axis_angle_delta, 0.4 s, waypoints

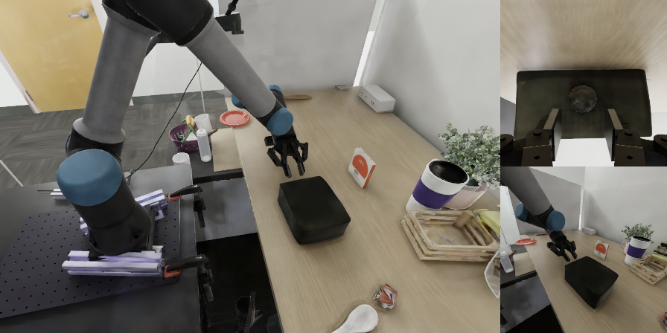R 505 66 61, 3 -89 -46, 100 3 0, 33. Camera 253 -451 577, 16 73 -67, 98 -22 0

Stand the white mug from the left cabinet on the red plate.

position: -3.0 4.6 -1.0; rotation: 0.42 0.85 0.30 24.6
